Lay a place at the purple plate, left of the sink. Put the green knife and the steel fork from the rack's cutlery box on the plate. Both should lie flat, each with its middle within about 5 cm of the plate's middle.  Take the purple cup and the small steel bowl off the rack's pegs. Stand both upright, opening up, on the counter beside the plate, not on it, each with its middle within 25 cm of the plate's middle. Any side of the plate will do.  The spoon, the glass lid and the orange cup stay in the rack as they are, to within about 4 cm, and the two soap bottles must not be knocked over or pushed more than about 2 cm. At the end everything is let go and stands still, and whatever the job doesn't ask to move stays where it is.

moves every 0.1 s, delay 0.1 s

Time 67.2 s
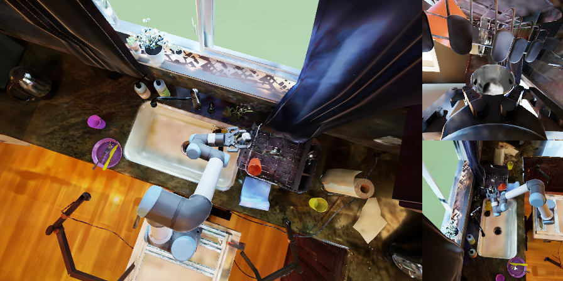C581 R543771289597474499507522597076

R498497501
R499497501
hold
hold
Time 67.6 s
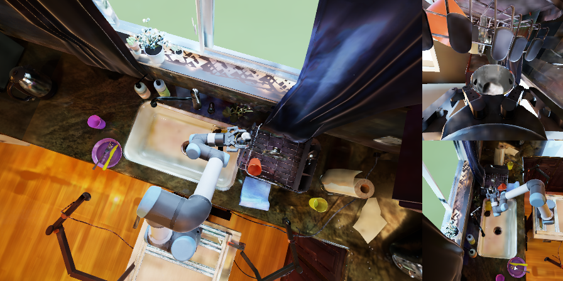C581 R543771290597474499507521597076

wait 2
R498500501498499500490
R491500506494498500490
R482500513487496499490
R471501520480493498490
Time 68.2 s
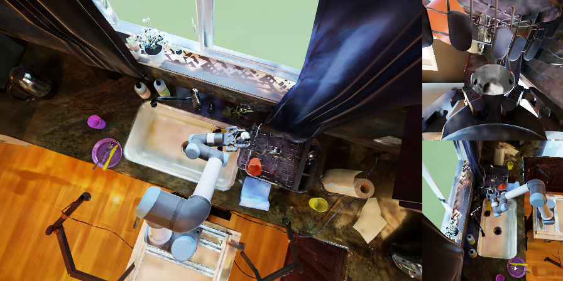C581 R541770291596474502505526597076

R461502525473491497490
R451504529468489496490
R442506531463488493490
R433508531460485490490
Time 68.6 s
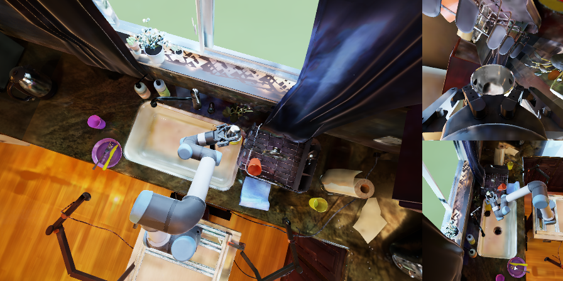C581 R526771301594474522497557582076

R425511530458484487490
R419515528457482485490
R414518524457481482490
R410521518458480480490
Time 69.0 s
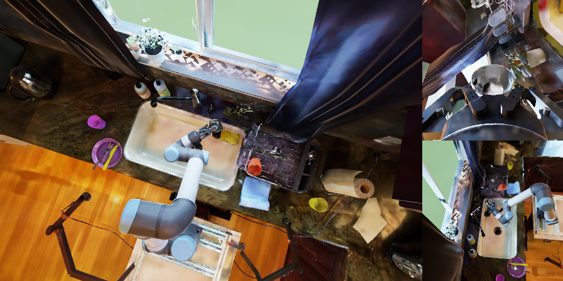C581 R499775312582479553496591541076

R408523511460479477490
R408525504462478476490
R411525497466477475490
R415525491469477475490
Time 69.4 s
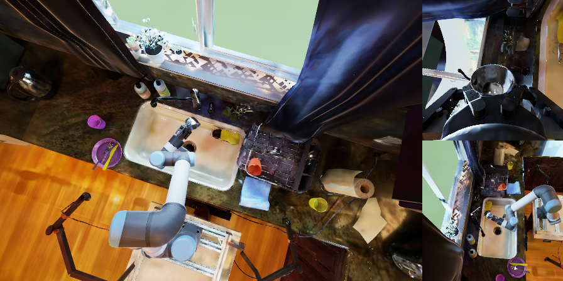C581 R466783316559493580520598494076

R422525487474478476490
R431523484477480478490
R440521482481482481490
R452517482485484484490
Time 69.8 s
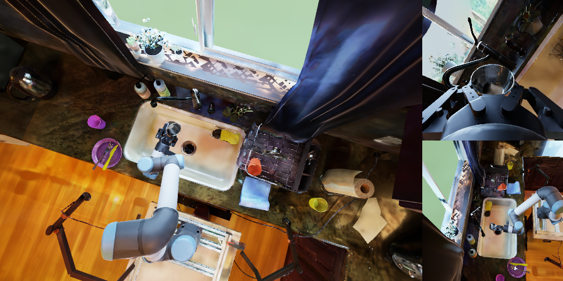C581 R438791311536507593552582474076

R465514485490488489490
R479509490494493493490
R491505495497497497490
R498502498
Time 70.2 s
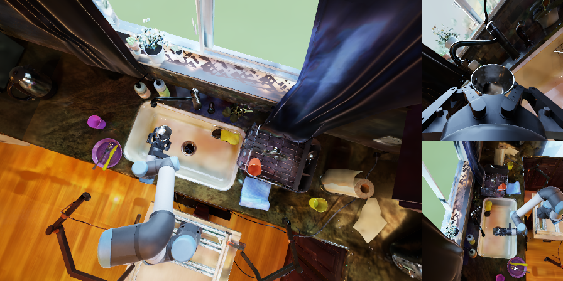C581 R426795307524515596566570473076

hold
hold
R501502499
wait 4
R498501502499499499490
R490502508498496496490
R478505517495491492490
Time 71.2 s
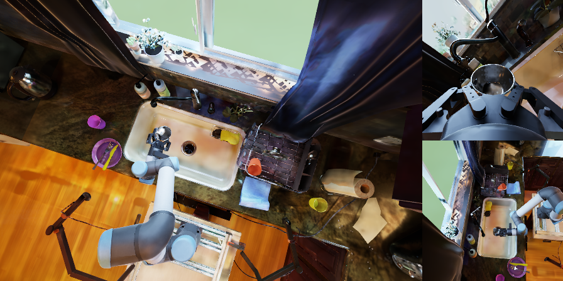C581 R425795307523516596567569473076

R465507525493486488490
R454510530491481484490
R444511531491477481490
R437513531491473479490
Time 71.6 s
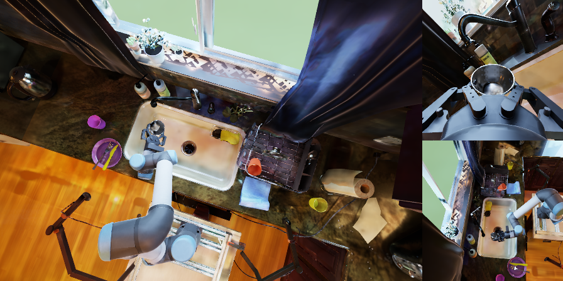C581 R412798316508522597581555481076

R432513528492470478490
R429513525494468478490
R428513519496467479490
R428512514498467480490
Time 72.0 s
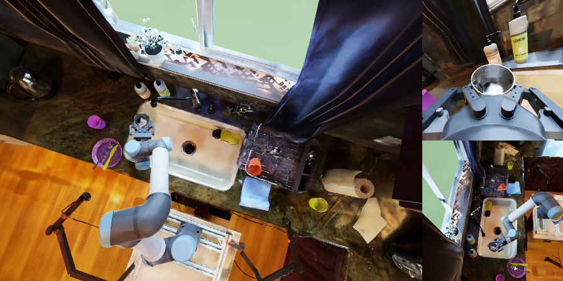C581 R389802326479533592595530511076

R432510507499467482490
R436508502501469484490
R443506498502471487490
R451504496503474489490
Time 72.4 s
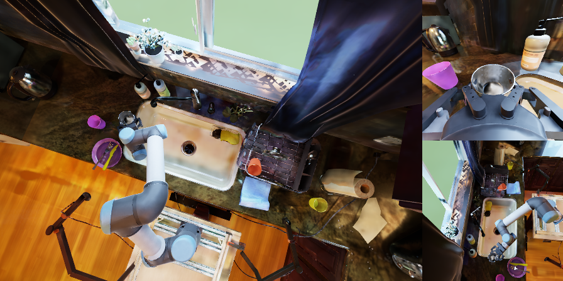C581 R365806328453541578587509548076

R460502494503478492490
R470502494502484494490
R481501496501490497490
R491501498500496499490
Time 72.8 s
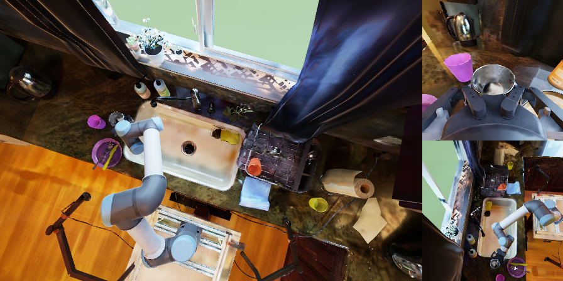C581 R352806327439544565573499569076

R496501499
R498502500
R498501500
R498501500
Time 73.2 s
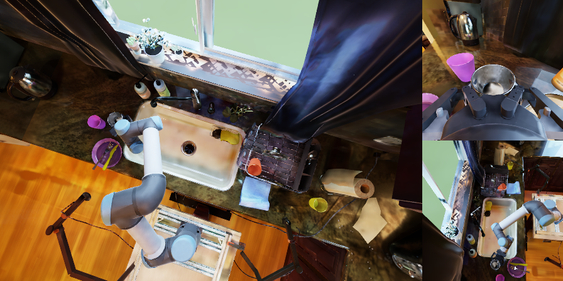C581 R351806326438545564571499570076

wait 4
R500503500
R500506500
R500508500
R500508499
R500507499
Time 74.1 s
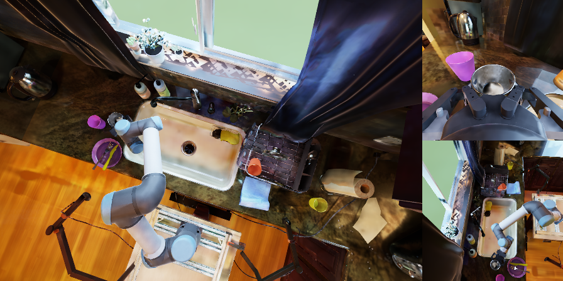C581 R350808326437544564571499570076

R500507499
R500506499
R500506499
R501505499
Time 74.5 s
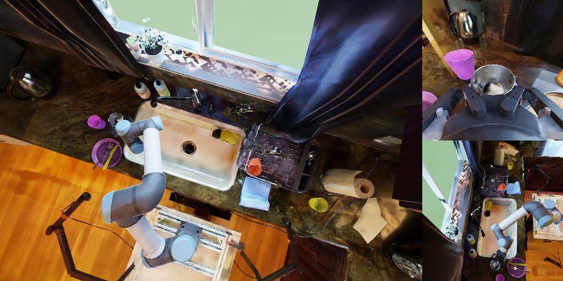C581 R350810326437544564571499570076

R501506499
R501505499
R501505499
R501504499
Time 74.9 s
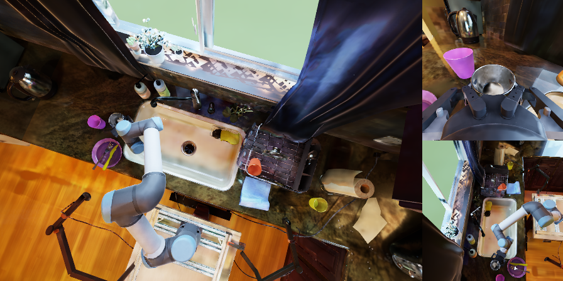C581 R350811326437544564571499570076

R501505499
R501505499
R501505499
R501505499
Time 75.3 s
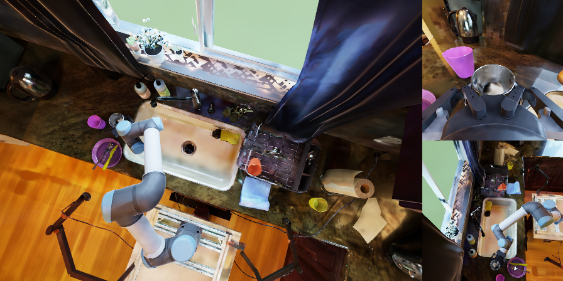C581 R350812326437544564571499570076

R501505499
R501505499
R501504499
R501504499
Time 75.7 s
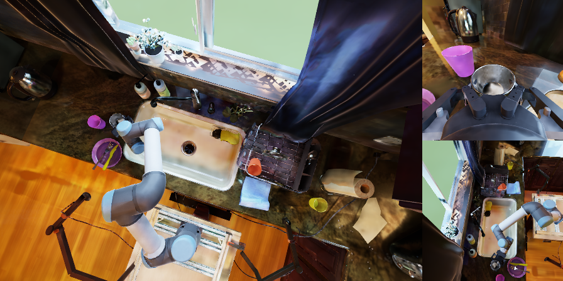C581 R350813326437544564571499570076

R501503499
R501503499
R501502499
R501502499
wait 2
R501501499500500500514
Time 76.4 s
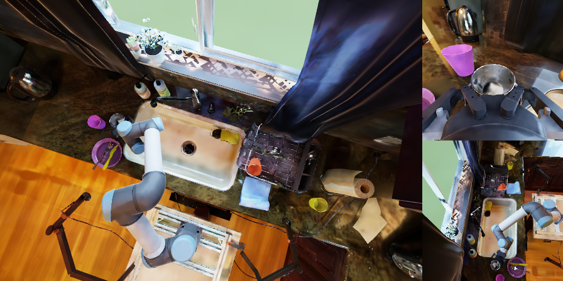C581 R350814326437544564571499570076

R501501499500500500509
R502501499500500500509
R502500499500500500506
R506498495
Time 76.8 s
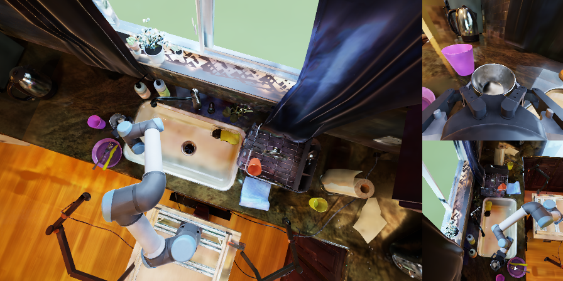C581 R350814326437544564571499570085

R509495492
R512493490
R512491490
R511491491
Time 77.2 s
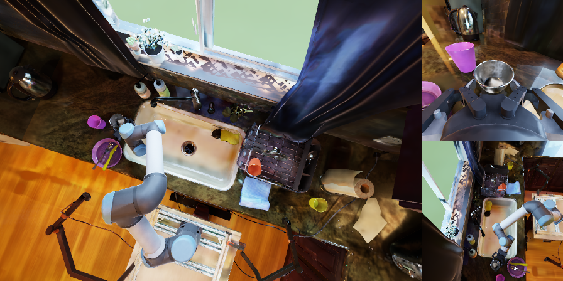C581 R353814322437545564571500570085

R510488492
R510487493
R510485493
R510486494
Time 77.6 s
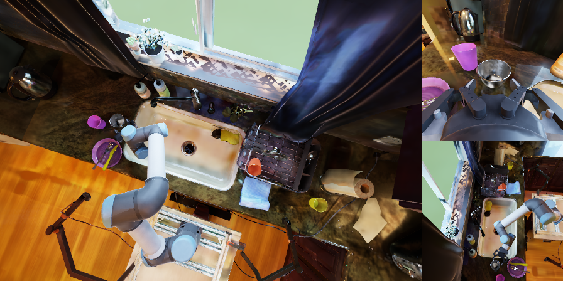C581 R357812319437545564571500570085

R508484495
R507482496
R505480497
R505480497
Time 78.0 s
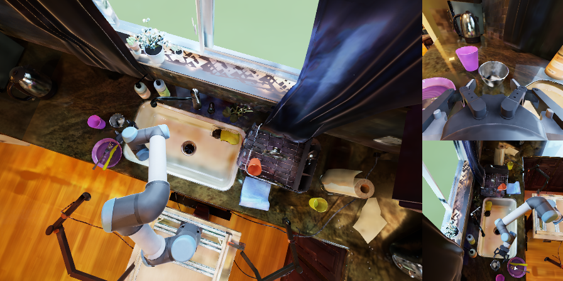C581 R359807316437545564571499570085

R505480497
R506480497
R504486499
R503492500
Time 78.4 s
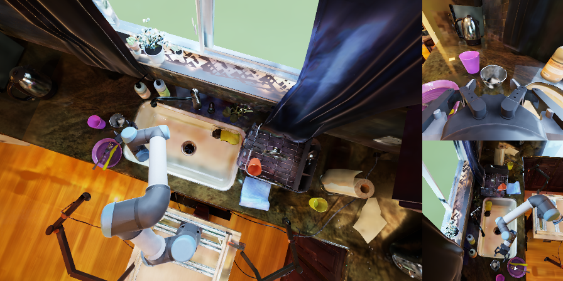C581 R361802315437545564571499570085

R501496501
R501496501
R501495501
R501495501
R501497501
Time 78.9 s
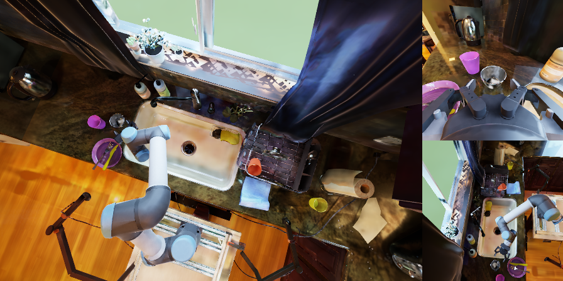C581 R361801315437544564571499570085

hold
hold
hold
hold
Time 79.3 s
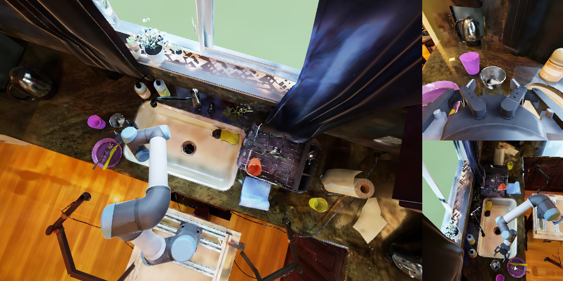C581 R361800315437544564571499570085

hold
hold
hold
hold
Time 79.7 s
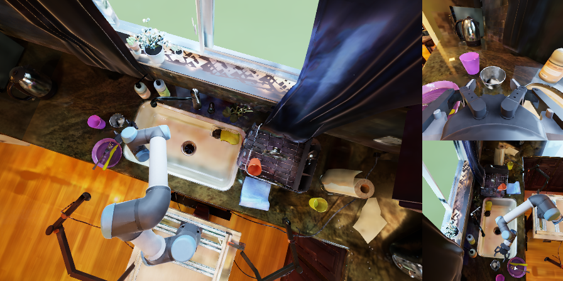C581 R361800315437544564571499570085

hold
hold
hold
hold
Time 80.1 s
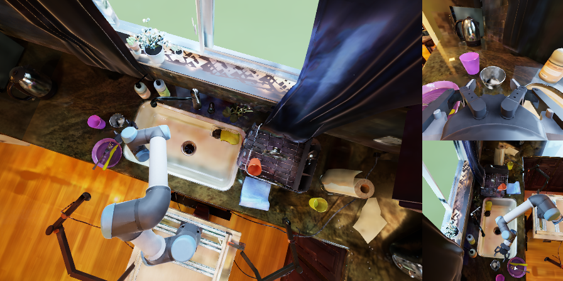C581 R361800315437544564571499570085

done
